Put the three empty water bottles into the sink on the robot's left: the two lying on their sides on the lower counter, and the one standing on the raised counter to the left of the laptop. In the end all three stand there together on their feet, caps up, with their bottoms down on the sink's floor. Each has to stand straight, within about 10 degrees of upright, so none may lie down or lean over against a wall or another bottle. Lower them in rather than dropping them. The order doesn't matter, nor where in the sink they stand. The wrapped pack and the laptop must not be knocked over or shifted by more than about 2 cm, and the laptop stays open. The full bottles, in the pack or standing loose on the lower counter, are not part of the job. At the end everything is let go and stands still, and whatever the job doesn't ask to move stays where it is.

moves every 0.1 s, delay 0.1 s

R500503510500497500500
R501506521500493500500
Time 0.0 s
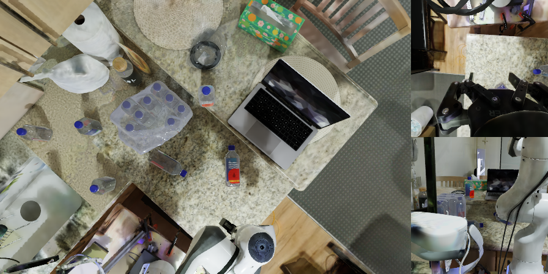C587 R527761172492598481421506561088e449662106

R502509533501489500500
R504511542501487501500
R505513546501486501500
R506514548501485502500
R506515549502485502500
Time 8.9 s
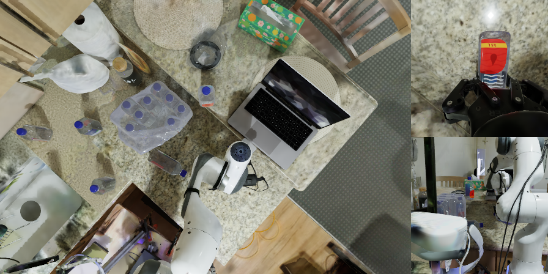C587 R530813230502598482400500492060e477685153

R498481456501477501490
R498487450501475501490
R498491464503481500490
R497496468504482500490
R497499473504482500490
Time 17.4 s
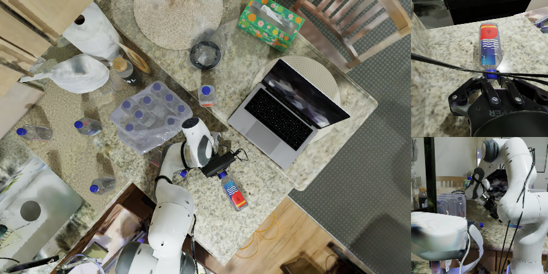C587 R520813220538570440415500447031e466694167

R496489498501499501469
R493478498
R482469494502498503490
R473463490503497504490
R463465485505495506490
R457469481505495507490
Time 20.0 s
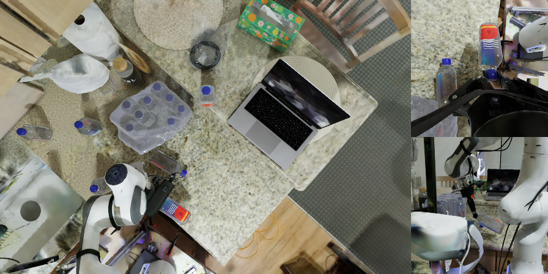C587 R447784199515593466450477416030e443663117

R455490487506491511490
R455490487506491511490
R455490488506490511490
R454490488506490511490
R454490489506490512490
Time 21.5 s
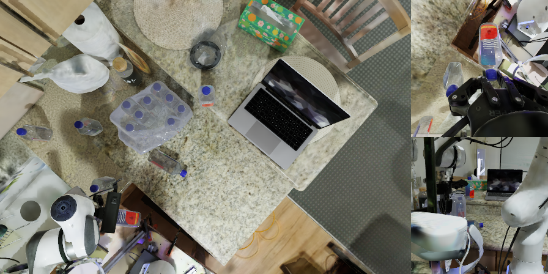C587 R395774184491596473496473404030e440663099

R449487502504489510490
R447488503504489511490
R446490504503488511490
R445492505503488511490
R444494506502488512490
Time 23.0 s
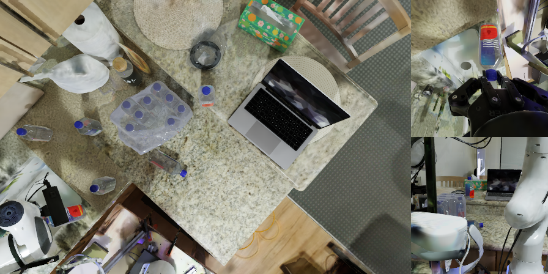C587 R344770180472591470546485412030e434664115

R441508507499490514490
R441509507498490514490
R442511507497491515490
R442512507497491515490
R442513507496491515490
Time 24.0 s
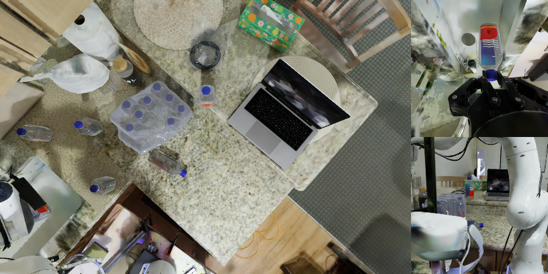C587 R311777178458579455570496428030e424674140

R471507507498498507490
R474506506498499507490
R476505505498499506490
R478506505498499505490
R479506505498499505490
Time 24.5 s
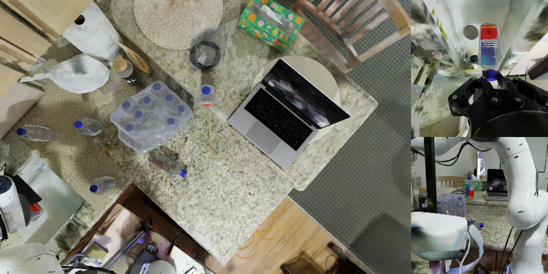C587 R303779178456574450573498432030e421679147

R481506504498499505490
R482506504498499504490
R482506504498499504490
R485505503499500503490
R488504503
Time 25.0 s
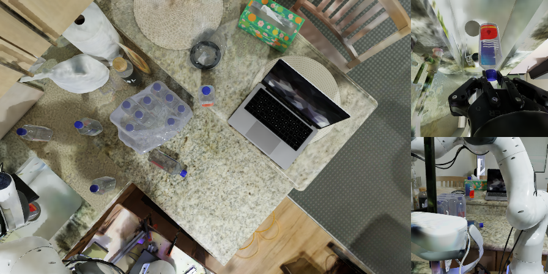C587 R299781179454572448574499433030e419682150

R491503503
R493502503
R494502503
R494503503
R494503503
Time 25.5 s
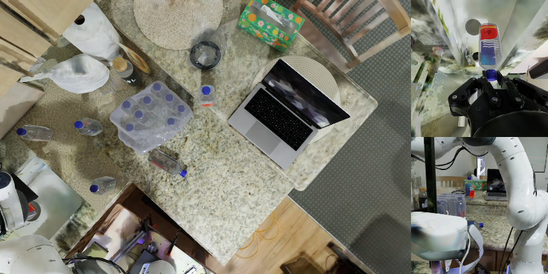C587 R298781179454571448575500433030e418683151

R495503503
R497503503
R499502503
R500501502
hold
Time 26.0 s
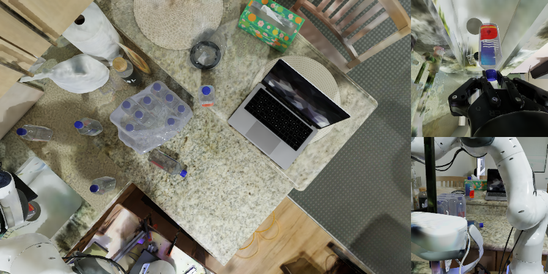C587 R296782179453571448574500433030e417684152

hold
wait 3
R499513497
R496526494
R494540491
R494549489
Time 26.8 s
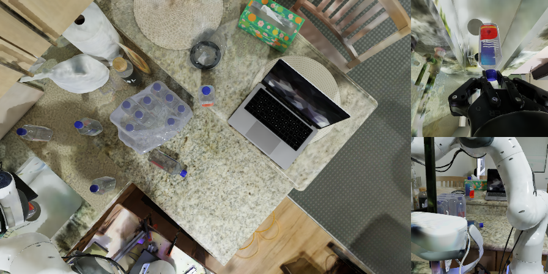C587 R295784179452571448574501433030e416686153

R495552489
R496552491
R497550493
R497549493
R497548494
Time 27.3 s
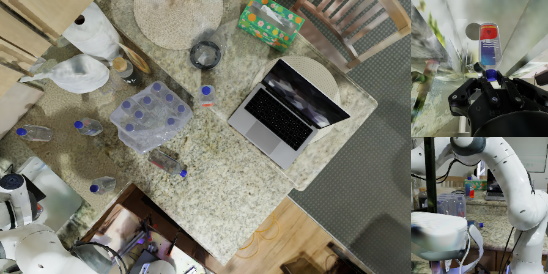C587 R293805175452571448573500432030e411694159

R497548495
R497534497
R497531499
R496527501
R497527501
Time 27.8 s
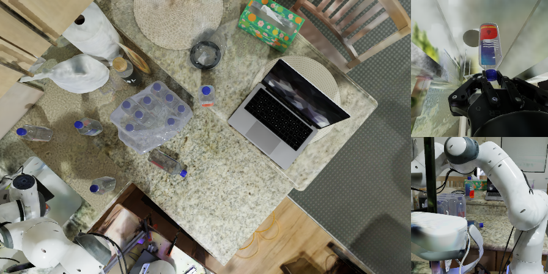C587 R292818174452570448573500432030e408701163

R497520501
R498519500
R498517501
R498516501
R499515501
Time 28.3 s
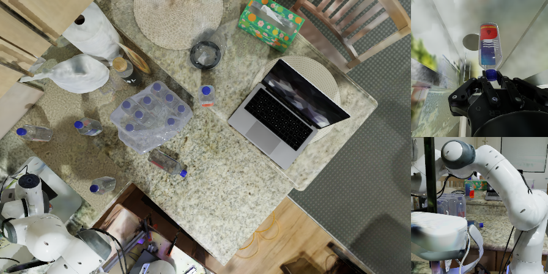C587 R292825174451570448573500432030e406706165

R499513501
R499513500
R499512500
R499512500
R499509500
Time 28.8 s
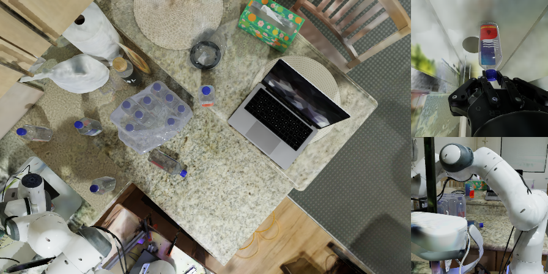C587 R292829174451570448573500432030e406709166

R499506501
R499504501
R500503501
R500503500
R500503500
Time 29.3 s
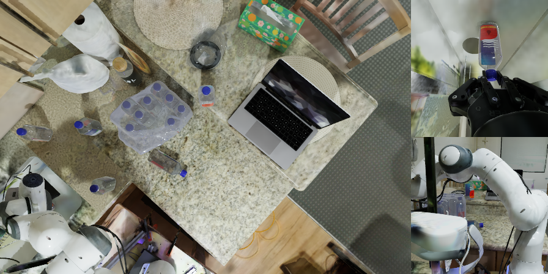C587 R292831174452570448573500432030e405710166

R500502500
hold
hold
hold
R499498498
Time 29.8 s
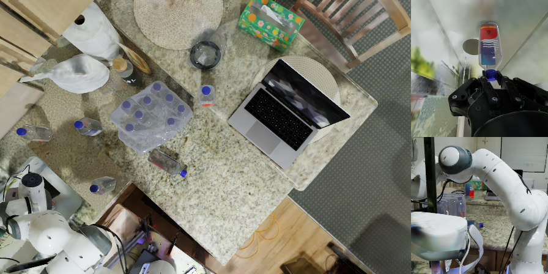C587 R292832174453571448574501433030e405710166

R499498498
R499498498
hold
hold
hold
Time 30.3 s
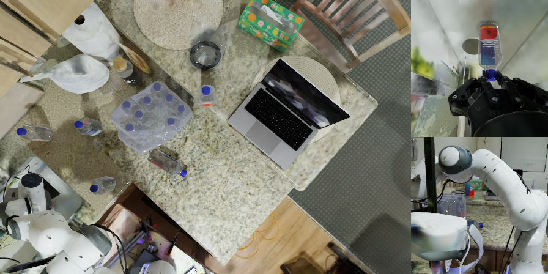C587 R291831174453571448574500433030e405711166

R501498500500499500530
R501497500500499500530
R501497500500499500530
R501498500499500500522
R502498499499500500513
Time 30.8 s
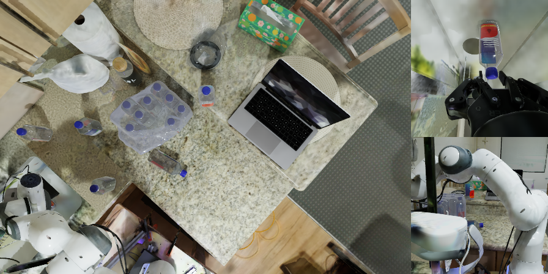C587 R291831174453571448574501433055e405711166

R502499499
R502499499
R502499499
R502499499
R502499499
hold
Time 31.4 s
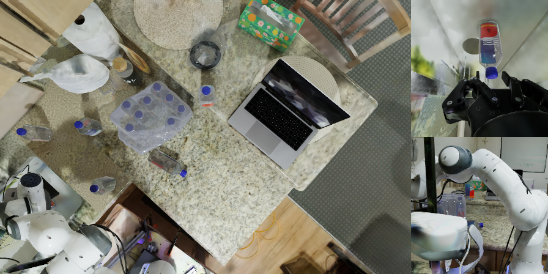C587 R291831174453571448574500433060e405710166

hold
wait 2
R505489502
R509479505
R517468508502501499500
R525460509503502497500
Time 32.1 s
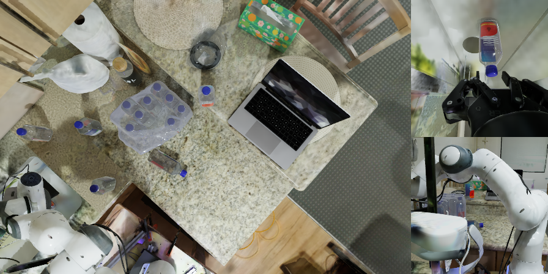C587 R292828175452570447574500433060e407709166

R534458507504503495500
R539459503505504494500
R544463500506505492500
R547466498506506491500
R549469498506507491500
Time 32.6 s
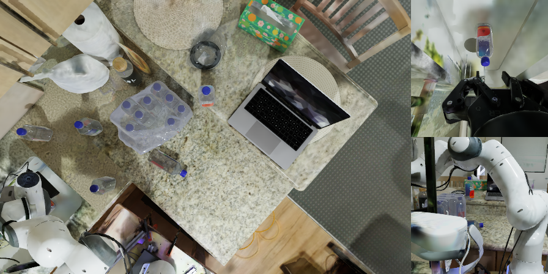C587 R301815179453574452572500430060e414696162

R550471499507508491500
R551473500507509490500
R552474502508509490500
R552475503508509490500
R552475505508509490500
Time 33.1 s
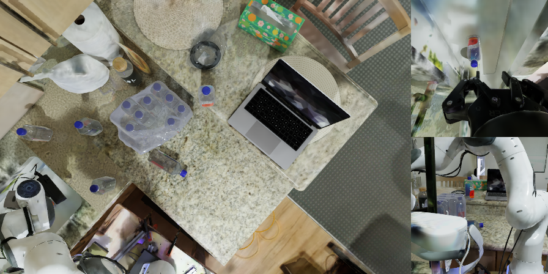C587 R317807179459581459566496425060e421682151

R552476506507509490500
R553476506507509490500
R553477506506509490500
R553477506506509489500
R553477505506508489500
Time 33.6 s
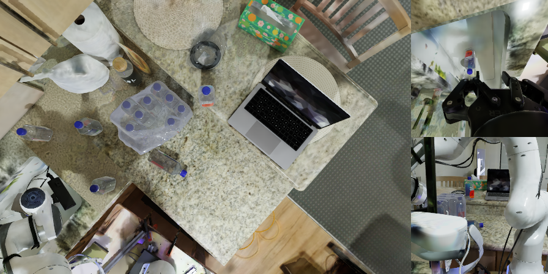C587 R335799181465588468557493418060e428672137

R553477504506508490500
R552477503506509491500
R552477502506509492500
R552477501506509493500
R552477499506509493500
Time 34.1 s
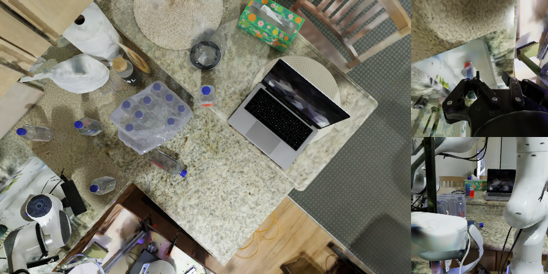C587 R352794183472593475547490412060e433666123

R552477498506509494500
R551477497506510496500
R550477496506510497500
R549477495505510499500
R547478496505511501500
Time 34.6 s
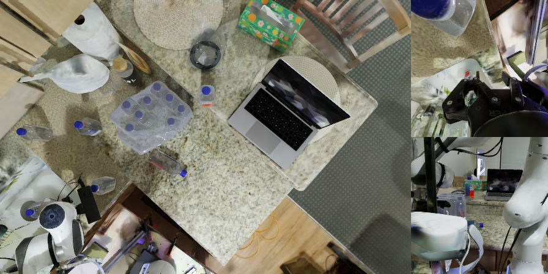C587 R369789182476595480538490408060e437663108

R546478497504511503500
R546479499504510505500
R545480501504509506500
R544482504504509508500
R543483507503509509500
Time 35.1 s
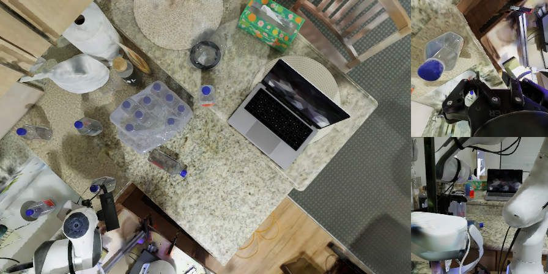C587 R389785182473595486524492403060e441663093

R542484509502508510500
R541485512502508510500
R540486515502508511500
R539487516502508511500
R538489518502508512500
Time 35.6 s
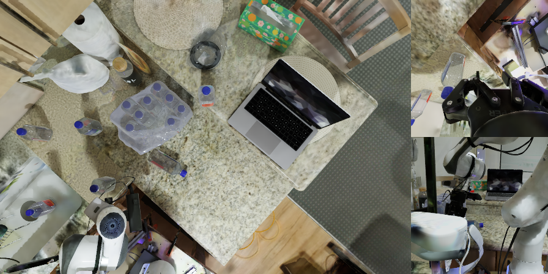C587 R405783185464593488513493401060e444664088

R538489519502507512500
R537491520503508512500
R538492522503508512500
R538494524503508513500
R538495526502508513500
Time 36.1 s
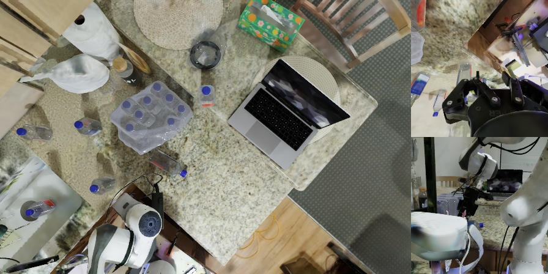C587 R423781190452587494502494400060e446664090

R539495529503509513500
R540495531503509512500
R541496532504509512500
R542497532504509511500
R543499532504510511500
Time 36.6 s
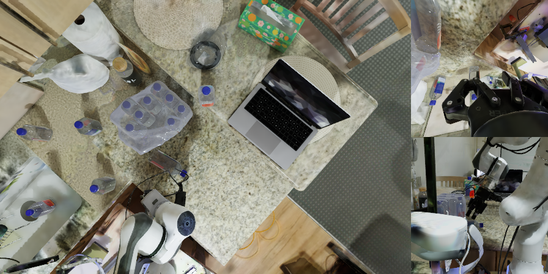C587 R438781196441580502490495401060e449663098

R544500531504510511500
R545501531505510510500
R546502532506511510500
R547502532506511509500
R547503532506511509500
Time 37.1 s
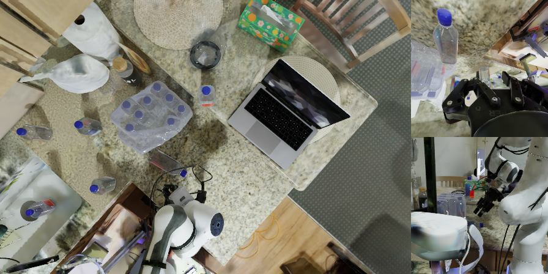C587 R454783203433573514475496403060e453663108

R548504532506510509500
R549506532506510508500
R549509532506511508500
R549511532507511507500
R536509526506507505500
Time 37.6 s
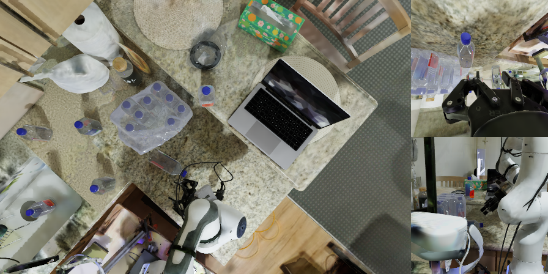C587 R469785210428564528461497408060e458665120

R532512525505506504500
R528513525505505503500
R526514525505505503500
R522511520505504502500
R517512517504503501500
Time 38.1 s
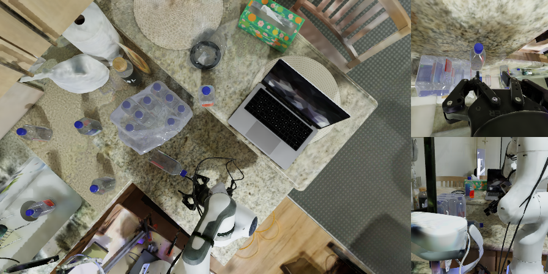C587 R477790216428560534455497411060e463668130

R513511516504502501500
R510510515504502500500
R509509515504501500500
R508508514504501500500
R508508514504501500500
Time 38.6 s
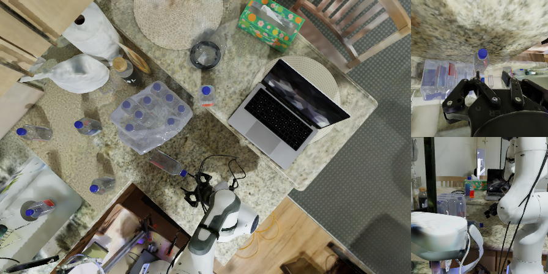C587 R478794217427558536453497412060e464670135

R507508514504501500500
R507508514504501499500
R507505513503501499500
R507503512503501499500
R507501511503501499500
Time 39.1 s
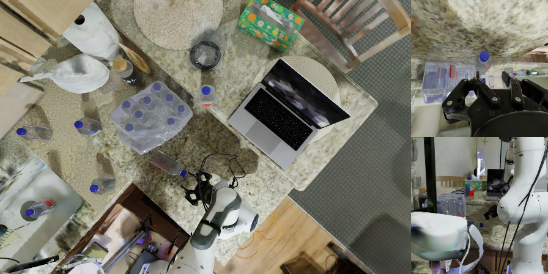C587 R478797218427558537453497412060e465671138

R507499511504501499500
R507499511504500498500
R507499511504500498500
R506500509
R505501506
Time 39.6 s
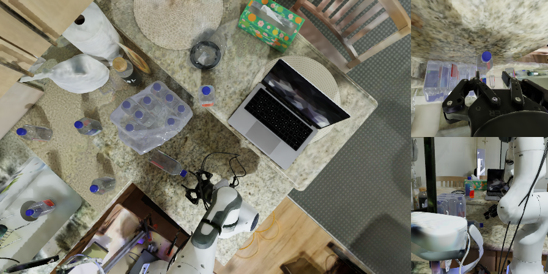C587 R479797221428557539452499412060e465672139

R503502503
R501502501
hold
hold
hold
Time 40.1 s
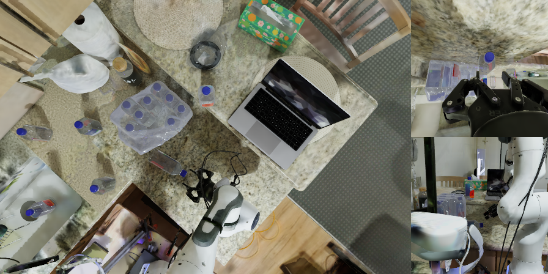C587 R480797221428557539453500412060e466673140

hold
R497510501
R493521503
R491529503
R490533503
R492531502498501500500
R496521502
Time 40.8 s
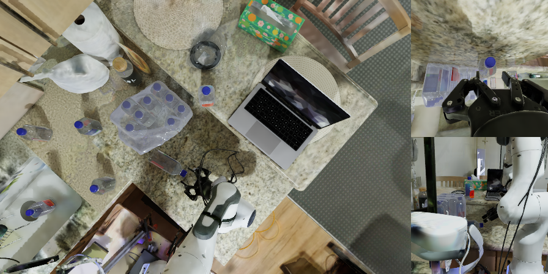C587 R476805223427556539452500412060e467675144

R498516502
R499512503
R499511503
R498511503
R498512503
